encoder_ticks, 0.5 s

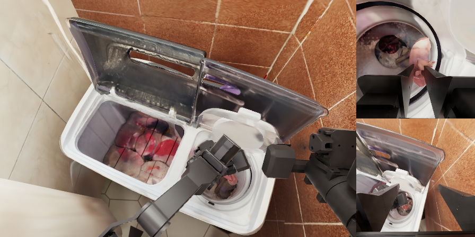R joints 0 70 74 -44 1 1, 352 -235 288, 77 -1 -63, -2 -100 0, 86. L joints -42 127 85 -20 10 -63, 359 -134 -5, 23 -44 -87, 26 -83 49, 15. Camera 201 14 708, 43 2 -90, 4 -100 0
2043,2839,2891,1548,2057,2055,86,1566,3489,3010,1822,2156,1329,15

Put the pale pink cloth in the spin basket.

2043,2839,2891,1548,2057,2055,86,1545,3526,3001,1926,2158,1373,0
